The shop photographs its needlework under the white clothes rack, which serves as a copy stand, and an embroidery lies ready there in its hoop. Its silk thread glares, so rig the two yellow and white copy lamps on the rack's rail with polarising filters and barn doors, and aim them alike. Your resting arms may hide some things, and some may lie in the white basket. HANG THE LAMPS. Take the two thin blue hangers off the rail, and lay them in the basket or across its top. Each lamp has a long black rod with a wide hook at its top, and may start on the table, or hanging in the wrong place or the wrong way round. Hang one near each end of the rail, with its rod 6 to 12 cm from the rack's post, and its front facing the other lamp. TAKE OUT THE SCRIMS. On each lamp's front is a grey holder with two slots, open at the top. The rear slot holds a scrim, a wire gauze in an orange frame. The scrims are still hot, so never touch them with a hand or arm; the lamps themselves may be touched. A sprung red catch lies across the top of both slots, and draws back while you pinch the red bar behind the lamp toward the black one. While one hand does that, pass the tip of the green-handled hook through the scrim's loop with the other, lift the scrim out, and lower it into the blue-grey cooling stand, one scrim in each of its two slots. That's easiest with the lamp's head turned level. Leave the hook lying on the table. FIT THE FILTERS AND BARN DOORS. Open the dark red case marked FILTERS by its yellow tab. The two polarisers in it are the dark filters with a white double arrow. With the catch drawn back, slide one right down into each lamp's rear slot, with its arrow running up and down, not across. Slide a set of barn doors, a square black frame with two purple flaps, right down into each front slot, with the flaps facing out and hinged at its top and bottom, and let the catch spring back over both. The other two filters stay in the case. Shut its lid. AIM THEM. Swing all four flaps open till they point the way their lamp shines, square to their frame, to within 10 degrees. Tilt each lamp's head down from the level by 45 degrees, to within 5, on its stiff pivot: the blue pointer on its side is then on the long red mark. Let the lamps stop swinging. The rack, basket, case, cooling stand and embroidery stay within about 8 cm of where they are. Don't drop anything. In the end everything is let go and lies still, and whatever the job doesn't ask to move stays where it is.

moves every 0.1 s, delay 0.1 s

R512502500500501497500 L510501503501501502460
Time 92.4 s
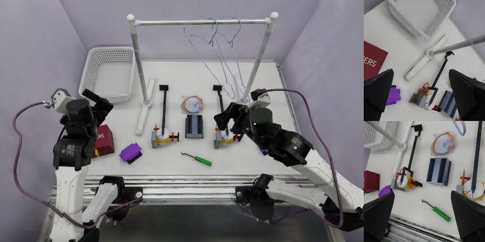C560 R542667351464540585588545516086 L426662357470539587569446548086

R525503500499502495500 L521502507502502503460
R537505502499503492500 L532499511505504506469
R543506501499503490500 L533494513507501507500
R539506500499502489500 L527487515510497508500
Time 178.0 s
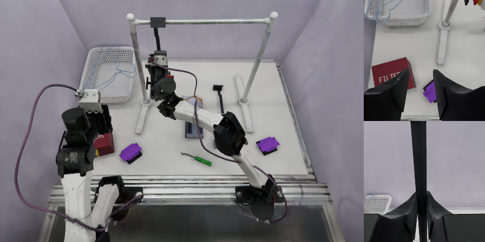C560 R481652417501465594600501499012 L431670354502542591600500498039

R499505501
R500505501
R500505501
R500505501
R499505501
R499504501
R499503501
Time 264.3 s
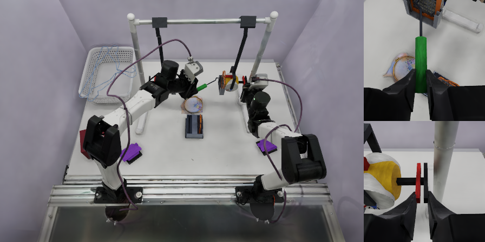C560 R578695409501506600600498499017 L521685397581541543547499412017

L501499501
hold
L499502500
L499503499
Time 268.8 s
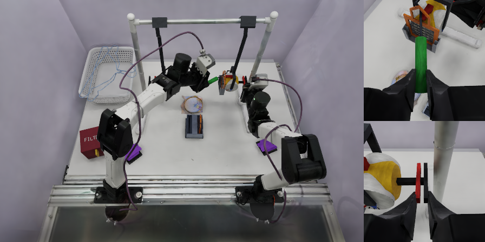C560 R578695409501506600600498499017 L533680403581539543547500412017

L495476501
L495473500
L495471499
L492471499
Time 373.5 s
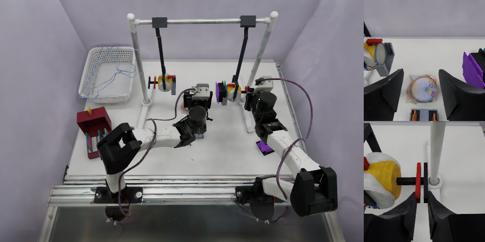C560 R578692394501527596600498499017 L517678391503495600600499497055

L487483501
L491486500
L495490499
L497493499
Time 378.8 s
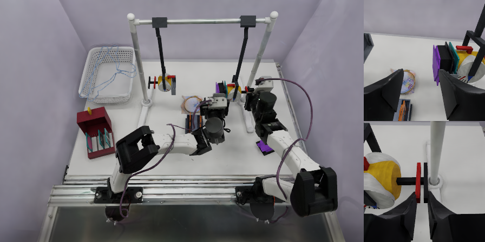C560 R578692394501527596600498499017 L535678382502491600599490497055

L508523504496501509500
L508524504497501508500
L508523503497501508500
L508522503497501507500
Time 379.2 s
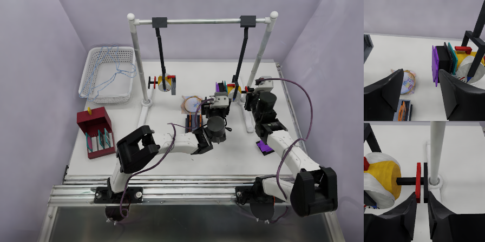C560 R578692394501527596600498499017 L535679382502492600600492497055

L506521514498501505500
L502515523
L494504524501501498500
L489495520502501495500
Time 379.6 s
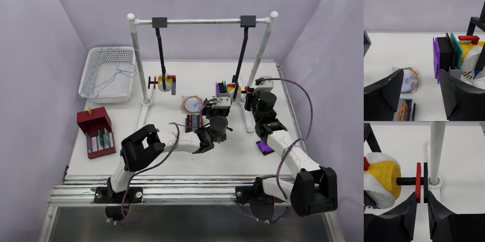C560 R578692394501527596600498499017 L535686388502494600600500498055

L485495509502502495500
L482497501502503495500
L478501495501503495500
L475497494502502493500
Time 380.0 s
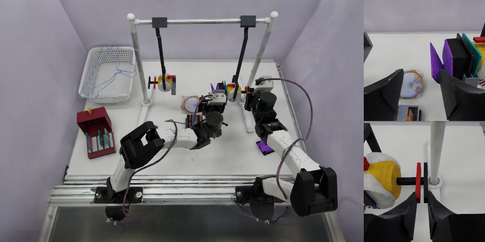C560 R578692394501527596600498499017 L531691391503496600600503497055

L478493493503501491500
L482493493504501490500
L487493494504501490500
L491494493504501492500
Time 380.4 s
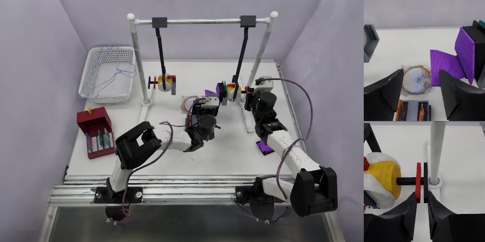C560 R578692394501527596600498499017 L525694389503496600600503497055

L495492494503501492500
L496492493503501493500
L497495493502501495500
L498497492502500495500
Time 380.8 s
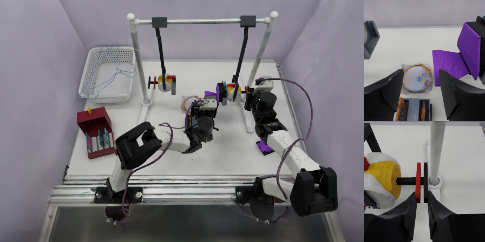C560 R578692394501527596600498499017 L525695389503496600600502497055

L499499491502501496500
L499500491502500497500
L498501492501500497500
L498500493
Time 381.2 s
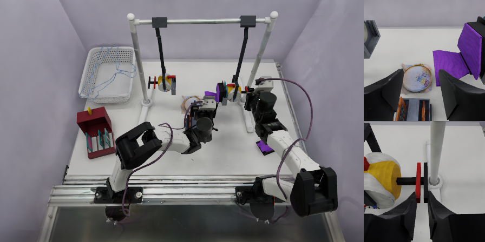C560 R578692394501527596600498499017 L524695389503495600600500497055

L498501494
L498501494
L497501494
L498500494
L499498495
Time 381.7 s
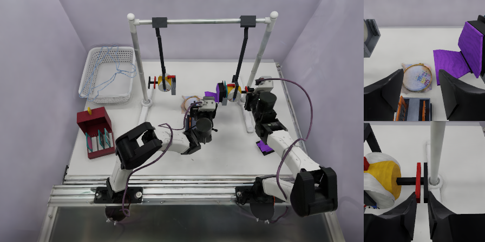C560 R578692394501527596600498499017 L524696388503495600600501497055

L500496497
L499495499
L499496500
L499496500
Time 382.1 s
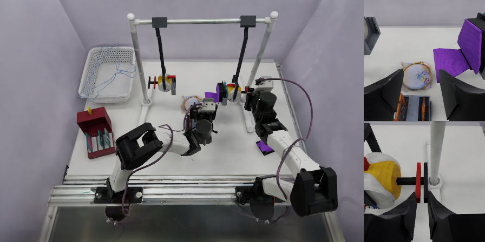C560 R578692394501527596600498499017 L524696387503495600600500497055

L499496500
L499497500
L499497501
L500497500
L500496500
L500496500
L500497500
L500498500
hold
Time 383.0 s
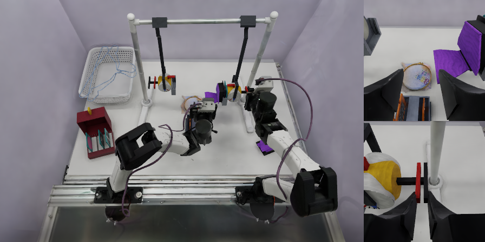C560 R578692394501527596600498499017 L524695387503494600600499497055

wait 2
L501495487
L501489474
L510490472
L518492476500500503500
L525497490499499504500
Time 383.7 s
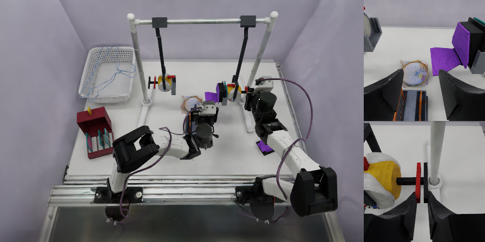C560 R578692394501527596600498499017 L527692379505494600600496495055

L531498500499498504500
L532505510499498505500
L531517514498499507500
L521524511497499509500
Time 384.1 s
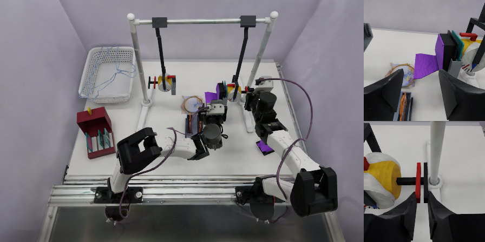C560 R578692394501527596600498499017 L535686379503491600599489496055

L513523507497499509500
L507518504498500508500
L506515503498500507500
L506515503498500507500
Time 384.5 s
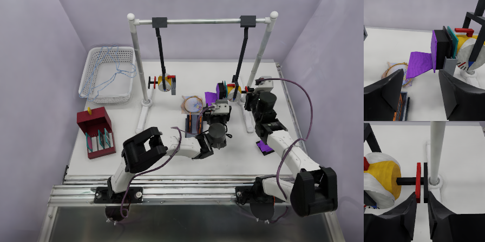C560 R578692394501527596600498499017 L537688380503492600600492496055

L506515503498500507500
L504515514499500505500
L501513524499500503500
L493506526500500501500
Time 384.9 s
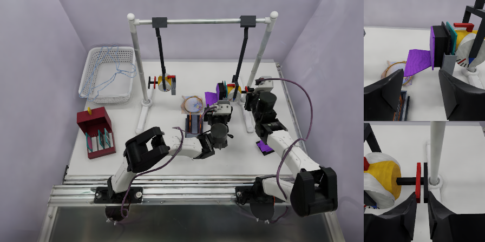C560 R578692394501527596600498499017 L538691382503494600600496497055

L486498524501501498500
L482494514502502497500
L480493506502503497500
L476489501501503498500
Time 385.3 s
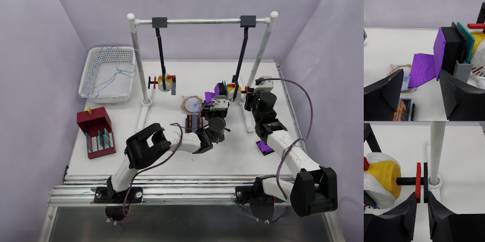C560 R578692394501527596600498499017 L534695388502495600600500498055

L474478502501502496500
L478473503502501494500
L478472504502500494500
L481474503502501495500
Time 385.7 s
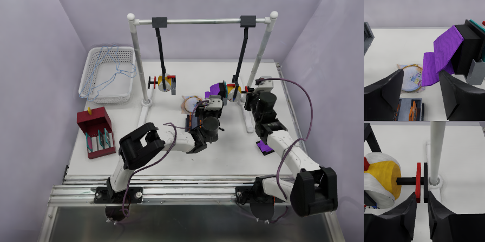C560 R578692394501527596600498499017 L529691389502495600600499498055

L485475500501501498500
L489472499501501499500
L492475499
L494480499
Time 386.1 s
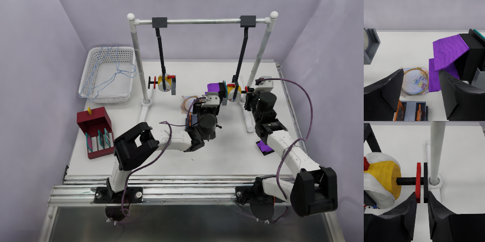C560 R578692394501527596600498499017 L526688388502496600600501498055

L495482500502501497500
L495482500502501496500
L495482500502501496500
L495481500502501496500
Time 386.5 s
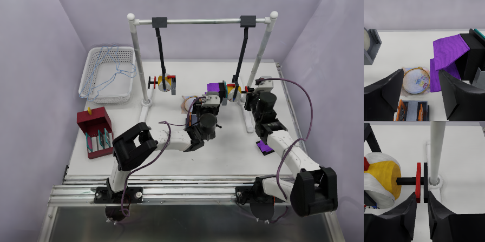C560 R578692394501527596600498499017 L526688388503496600600502497055

L496483500502501496500
L496487501502501497500
L498496501
L500502501
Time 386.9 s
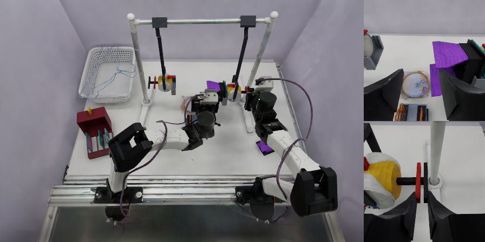C560 R578692394501527596600498499017 L525683388503494600600498497055

L501505500
L501505500
L500505500
L500505500
L500505500
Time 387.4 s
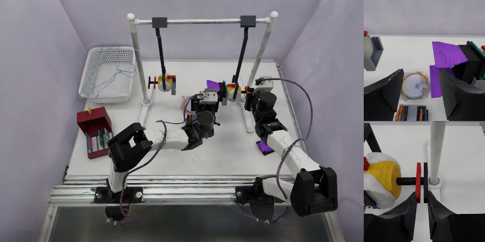C560 R578692394501527596600498499017 L525683388504494600600498496055

L501504500
L501503500
L501503500
L501503500
L502501489
L504498477
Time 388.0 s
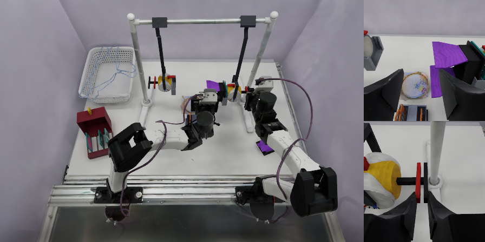C560 R578692394501527596600498499017 L525683388503493600600497496055

L503501471
L501502468
L500513475
L497521484500497498500
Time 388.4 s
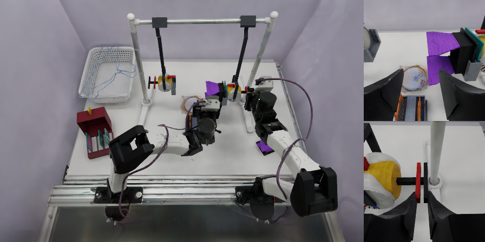C560 R578692394501527596600498499017 L528688381507495600600501493055

L497526490500497497500
L498533493499497498500
L500539493
L500539492
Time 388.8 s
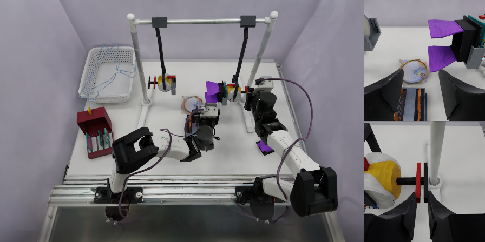C560 R578692394501527596600498499017 L526695379505495600600500495055

L500526505500499498500
L501514514501499496500
L503504515501499496500
L502502518501500497500
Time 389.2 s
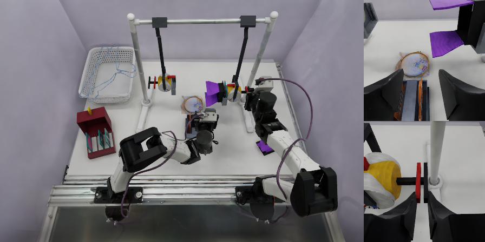C560 R578692394501527596600498499017 L525702380504495600600500496055

L502500518
L504500515500501498500
L506500509
L508499505
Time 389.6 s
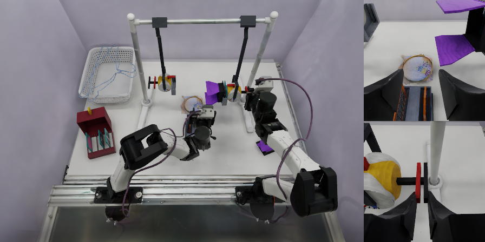C560 R578692394501527596600498499017 L523702385503494600600500497055

L508500502
L508501502
L507501502
L507501502
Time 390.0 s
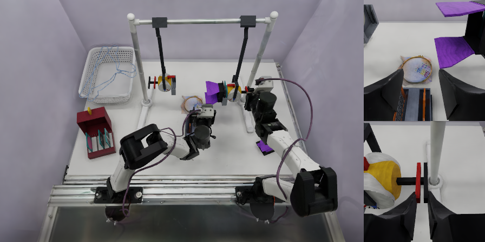C560 R578692394501527596600498499017 L524702385504494600600499496055

L505493502500501498500
L501486502
L499487502
L498488503500500500500
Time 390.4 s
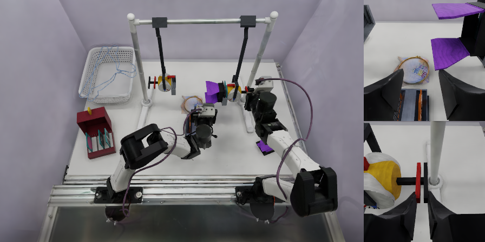C560 R578692394501527596600498499017 L525702386505495600600499495055

L497486502
L497485502
L497485501
L497484500
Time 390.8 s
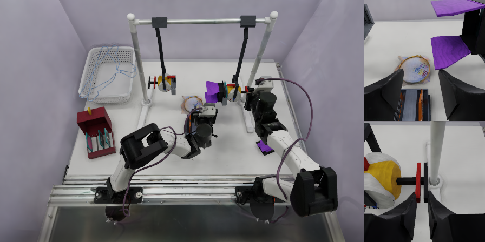C560 R578692394501527596600498499017 L525703386505496600600501495055

L497484500
L497484501501499497500
L497484501501499497500
L498485500501499497500
L498490500
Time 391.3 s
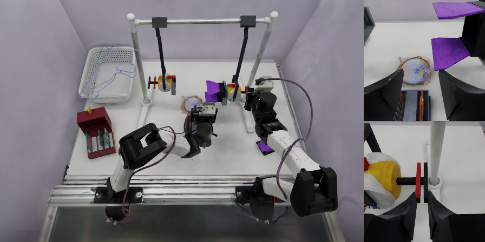C560 R578692394501527596600498499017 L525700386505495600600499495055

L499497500
L499502500
L499503500
L499503500
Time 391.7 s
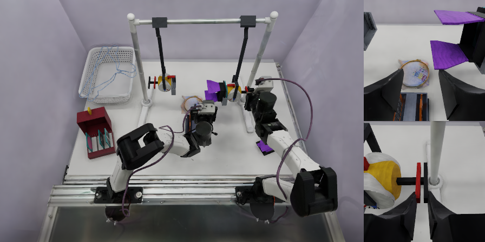C560 R578692394501527596600498499017 L525698386505495600600498495055

L499503500
L499503500
L499503500
L499503500
L500503500
L500502500
L500506488500500502500
L500508479
L500508478
L499507474
L499503475
L497501477500500503500
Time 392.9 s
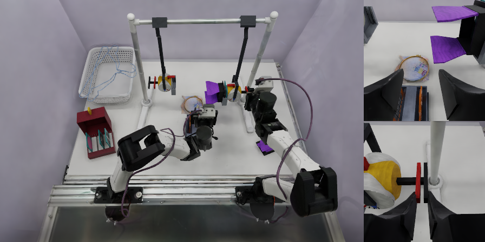C560 R578692394501527596600498499017 L525700381504495600600498496055

L496499479
L496496482
L495496487
L496493486501501500500
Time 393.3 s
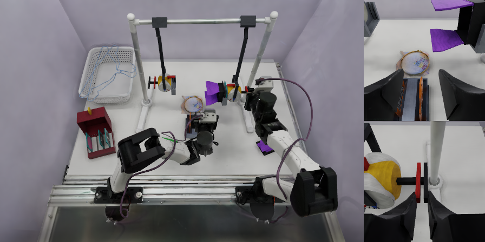C560 R578692394501527596600498499017 L525700377504496600600499496055

L497491484500501499500
L498491485
L499493488
L498499492
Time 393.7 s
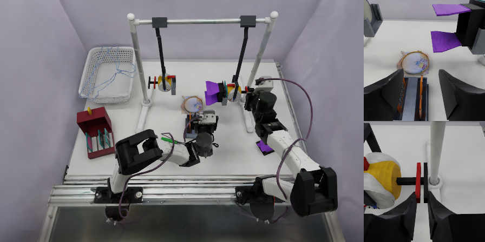C560 R578692394501527596600498499017 L525697374503495600600496496055

L498504494500501503500
L499505494500501503500
L499505494500501503500
L498504495
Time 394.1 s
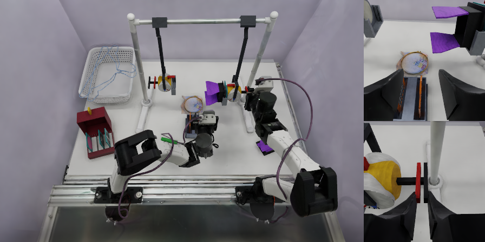C560 R578692394501527596600498499017 L524697374503495600600496497055

L499502497
L500500498
hold
hold
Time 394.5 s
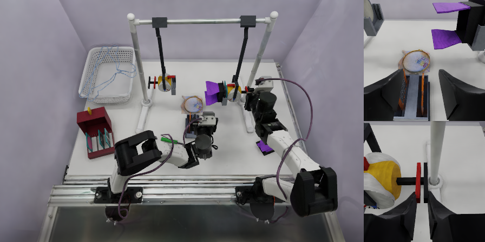C560 R578692394501527596600498499017 L524698373504495600600498496055

hold
hold
hold
hold
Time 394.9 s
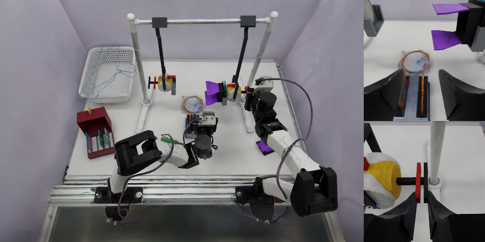C560 R578692394501527596600498499017 L524698373504495600600498496055

R500506498 L498495493499500501500
R500513497 L495490486499500502500
R500513497 L482487481496499501462
R500512497 L469485479494498500462
R500512497 L466489484493497499473
R498508499499500496490 L462499491492496499500
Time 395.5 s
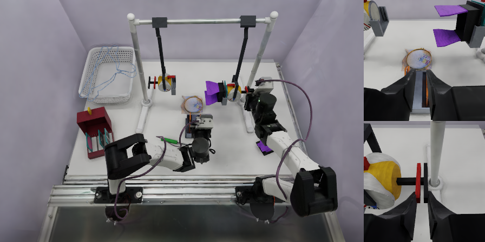C560 R578692394501525597600498499017 L518691366505497600600497495018

R496504503500499494490 L460512497490495501500
R494500506501499491490 L454523499488495503500
R495499506502498491490 L461522502490495504500
R496498507502498489490 L459519500489495502500
